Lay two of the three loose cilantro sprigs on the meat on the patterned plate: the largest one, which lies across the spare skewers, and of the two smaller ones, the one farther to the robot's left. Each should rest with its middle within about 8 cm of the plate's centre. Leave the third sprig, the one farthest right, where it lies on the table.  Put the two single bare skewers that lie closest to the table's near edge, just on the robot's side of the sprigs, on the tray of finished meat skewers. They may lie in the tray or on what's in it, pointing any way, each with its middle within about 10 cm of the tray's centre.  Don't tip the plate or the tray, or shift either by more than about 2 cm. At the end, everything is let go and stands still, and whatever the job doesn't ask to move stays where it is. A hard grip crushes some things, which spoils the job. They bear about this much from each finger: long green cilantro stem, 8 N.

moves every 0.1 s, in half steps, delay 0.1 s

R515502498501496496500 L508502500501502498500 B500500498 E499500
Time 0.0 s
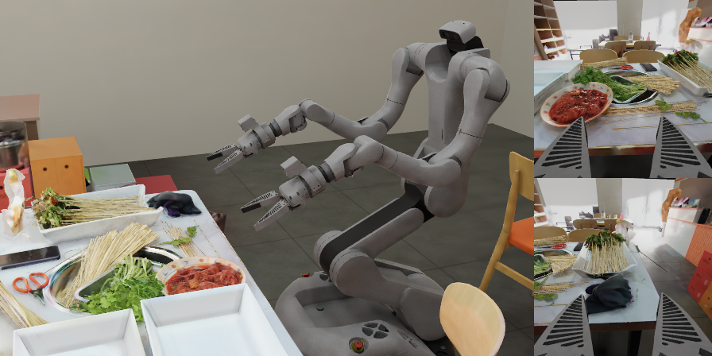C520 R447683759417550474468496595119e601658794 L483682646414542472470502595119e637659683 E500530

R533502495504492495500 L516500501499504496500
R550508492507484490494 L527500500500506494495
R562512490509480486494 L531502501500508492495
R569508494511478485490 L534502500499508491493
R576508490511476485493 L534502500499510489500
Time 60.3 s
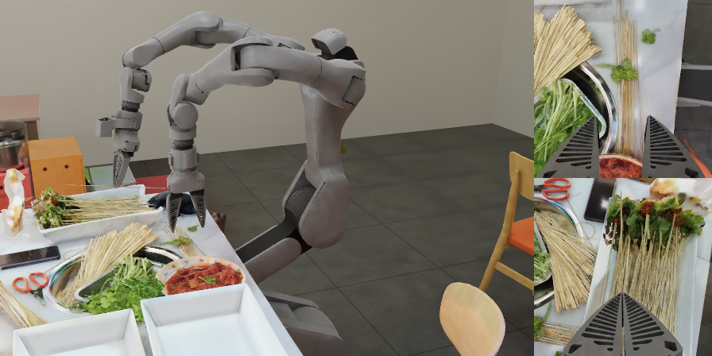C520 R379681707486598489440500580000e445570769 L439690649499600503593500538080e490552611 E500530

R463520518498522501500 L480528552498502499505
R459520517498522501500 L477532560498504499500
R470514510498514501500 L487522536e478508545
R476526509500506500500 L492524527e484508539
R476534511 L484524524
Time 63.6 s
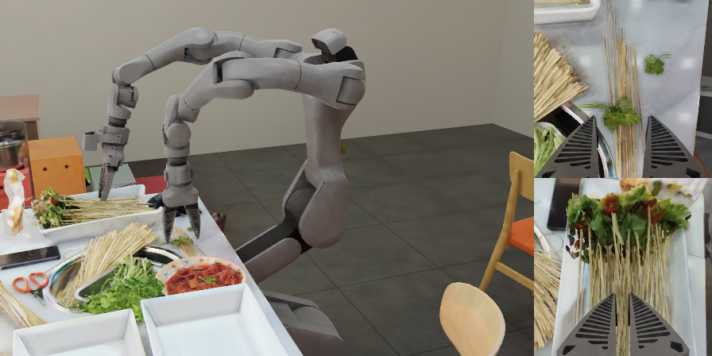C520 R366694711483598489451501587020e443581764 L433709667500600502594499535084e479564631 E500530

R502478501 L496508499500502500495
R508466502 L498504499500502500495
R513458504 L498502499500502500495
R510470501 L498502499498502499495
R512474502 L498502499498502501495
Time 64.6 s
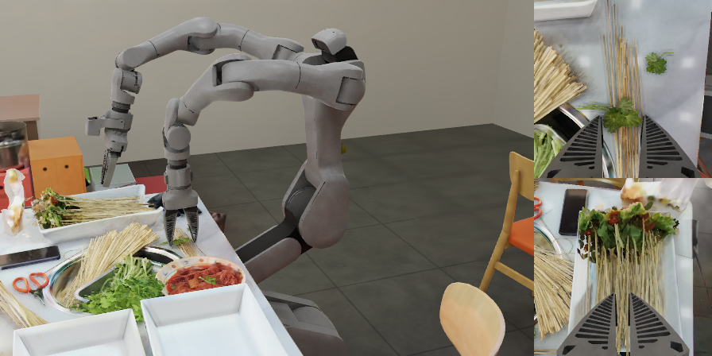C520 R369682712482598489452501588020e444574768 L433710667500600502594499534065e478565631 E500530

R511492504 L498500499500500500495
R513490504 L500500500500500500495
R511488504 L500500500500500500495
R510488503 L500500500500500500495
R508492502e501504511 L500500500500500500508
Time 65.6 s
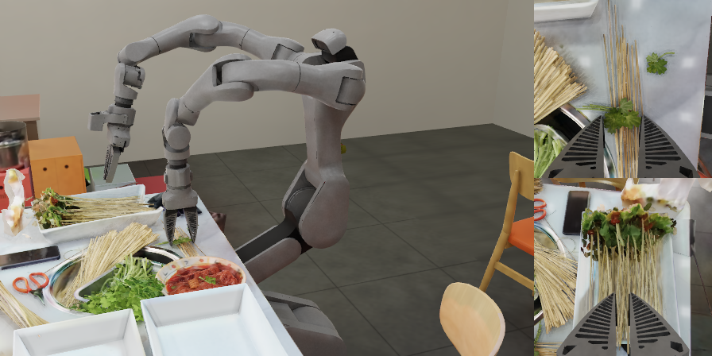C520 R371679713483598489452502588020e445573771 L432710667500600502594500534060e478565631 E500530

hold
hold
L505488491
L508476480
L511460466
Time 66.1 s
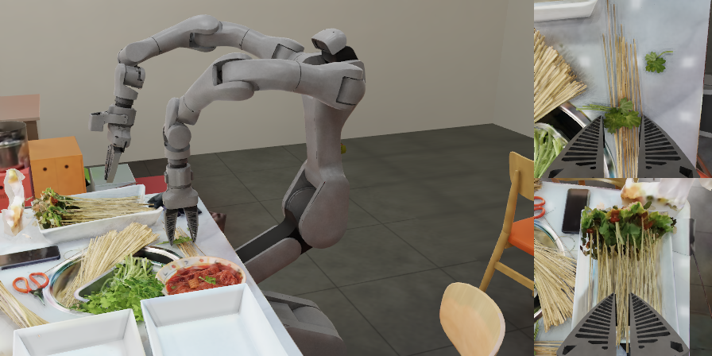C520 R371679713483598489452501588020e445573771 L433709666500600502594500534060e479564629 E500530

L515450457
L521438439
L524430428
L520440427
L519454432501496502500
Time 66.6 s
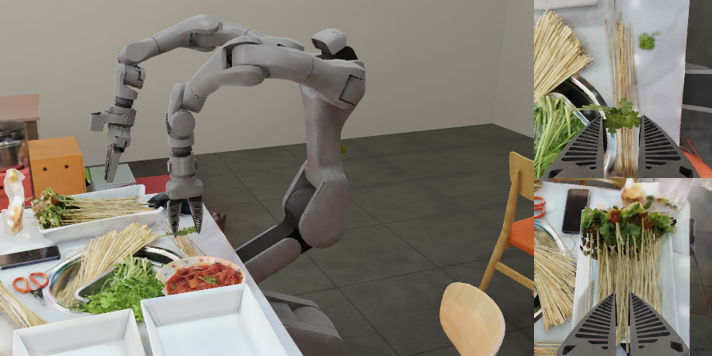C520 R371679713483598489452501588020e445573771 L439696653500600502594499534060e487553618 E500530

L519462437503494503500e545478434
L520472435504490501500e547490429
L525484430504486501500
L526490428504486501500
L524492428505486504500
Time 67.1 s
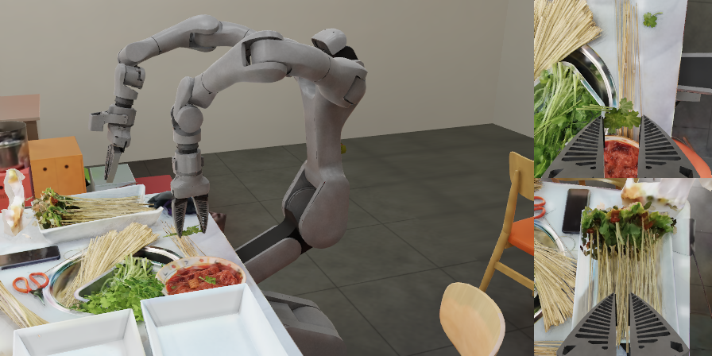C520 R371679713483598489452501588020e445573771 L445689636499600504591499541060e498548603 E500530

L523494432505488504500
L522498434505488504500
L512498462504492501500
L512502462506492502500
L518508447505490504500e549520454
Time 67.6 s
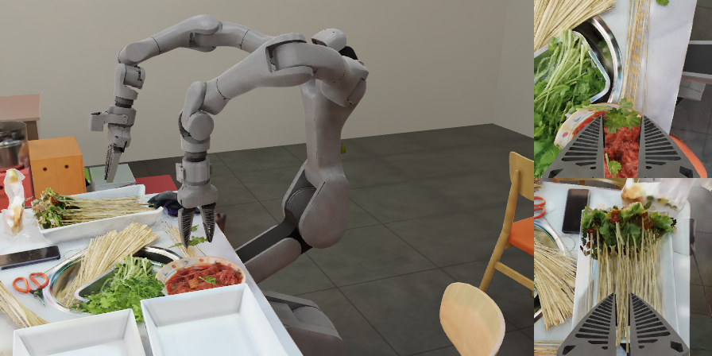C520 R371679713483598489452501588020e445573771 L450689621497600506587500549060e510548591 E500530

L521508444505486504500
L516504467504490501500
L510512476
L510522476
L509524478
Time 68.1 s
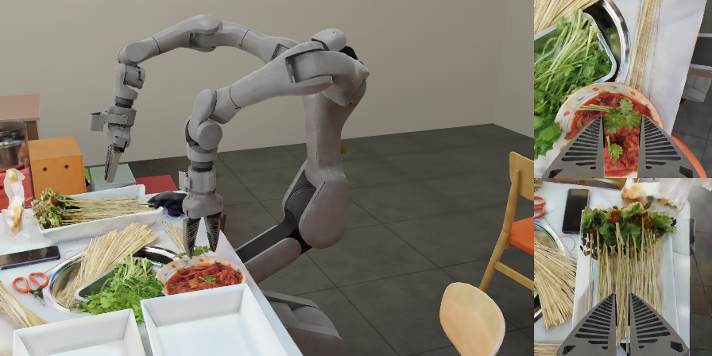C520 R371679713483598489452501588020e445573771 L454692611494599508584500555061e518552584 E500530

L508518481
L504514487
L503514490
L502514492
L502514494
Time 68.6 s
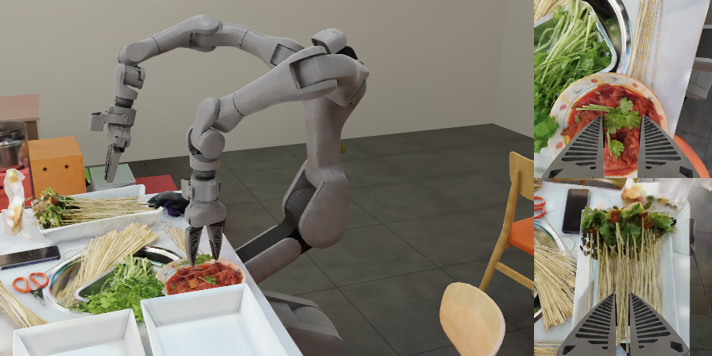C520 R371679713483598489452501588020e445573771 L456695607494599509584500555061e519554583 E500530

L500514494
L500516492
L500514492
L500508494
L497504495
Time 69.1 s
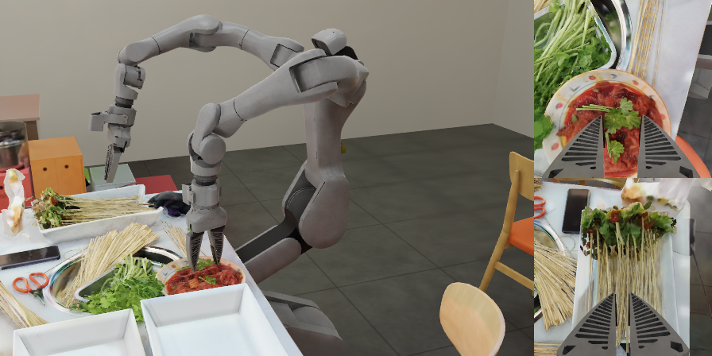C520 R371679713483598489452501588020e445573771 L456698606495599509584500555061e519555582 E500530

L497502497
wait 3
L499502498500498500524
L501502498500498500524
L502502501500500500515
hold
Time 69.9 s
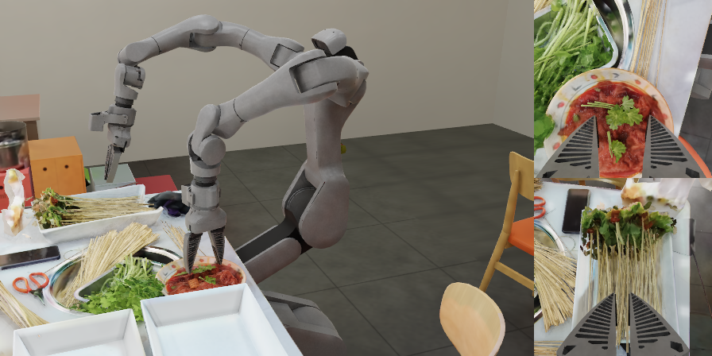C520 R371679713483598489452501588020e445573771 L456699606494599509583500555082e519556582 E500530

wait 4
L500500500
L500498500
L500496500
L500486500
L502478501
L506466502
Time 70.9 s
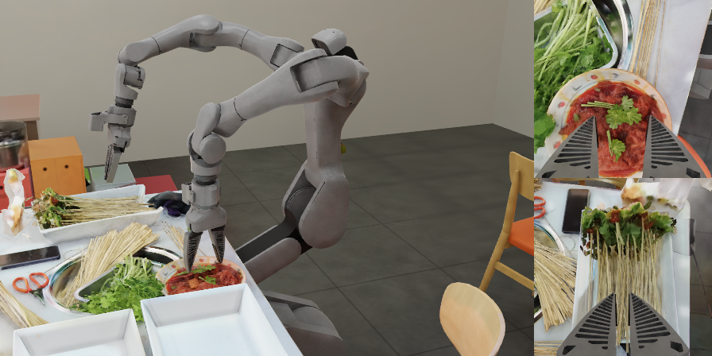C520 R371679713483598489452501588020e445573771 L456697606494599509583500555084e520555582 E500530

L511458504
L515452505
L519448506
L519456508
L517464507
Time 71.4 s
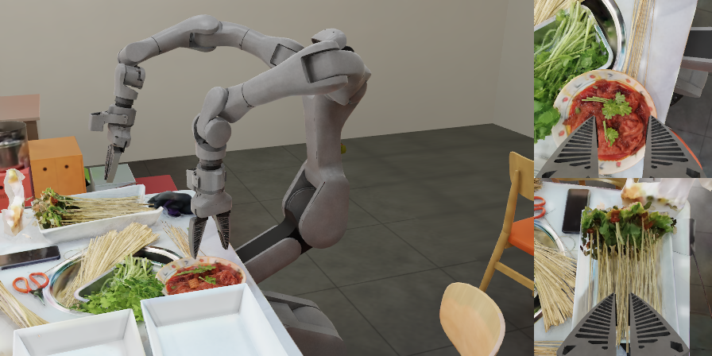C520 R371679713483598489452501588020e445573771 L460687607494599508583500555084e526550582 E500530

L511480505
L503492503
hold
hold
hold
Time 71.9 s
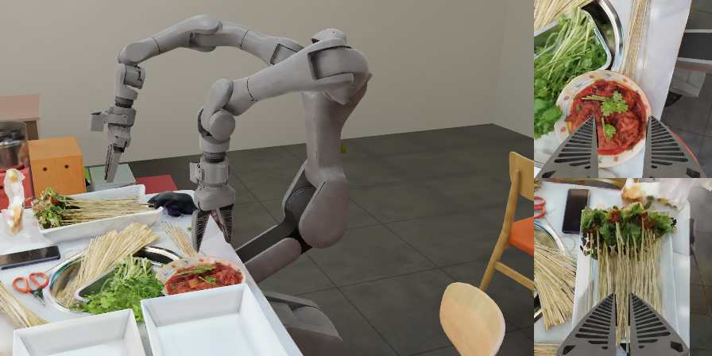C520 R371679713483598489452501588020e445573771 L461684607494599508583500555084e529549581 E500530

hold
hold
hold
hold
hold
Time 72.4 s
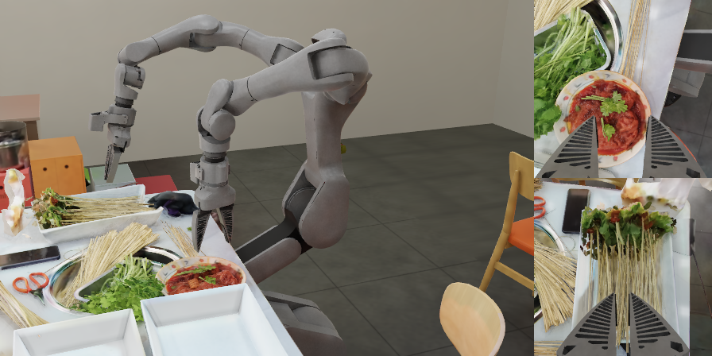C520 R371679713483598489452501588020e445573771 L462684608494599509583500555084e529549581 E500530

hold
hold
hold
hold
hold
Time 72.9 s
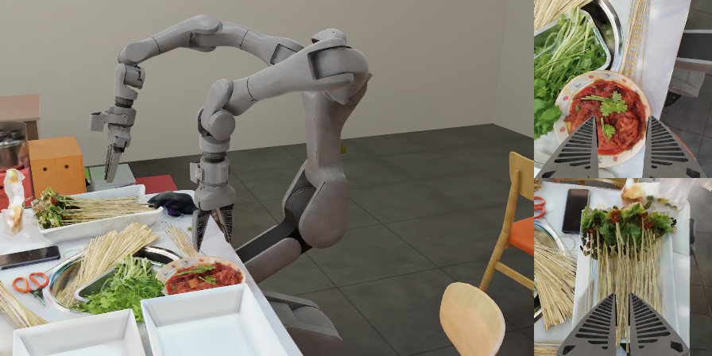C520 R371679713483598489452501588020e445573771 L462684608494599509583500555084e529549581 E500530

done
